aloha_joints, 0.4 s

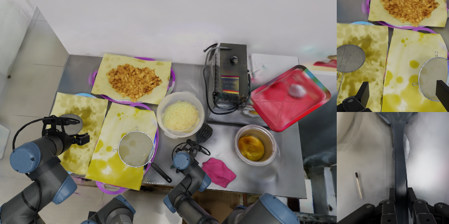R joints -42 -97 -139 -30 72 78, 415 -132 27, 26 -16 -95, -52 -85 0, 19. L joints -45 -54 -111 -84 70 40, 379 348 426, 48 0 -88, 2 -100 1, 88. Camera 164 -45 1307, 37 4 -93, 10 -100 0
[-0.780, -0.949, -1.933, -1.459, 1.222, 0.691, 1.00, -0.730, -1.701, -2.423, -0.532, 1.260, 1.365, 0.22]

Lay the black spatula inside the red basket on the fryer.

[-0.780, -0.949, -1.933, -1.459, 1.222, 0.691, 1.00, -0.721, -1.427, -2.426, -0.870, 1.256, 1.583, 0.00]
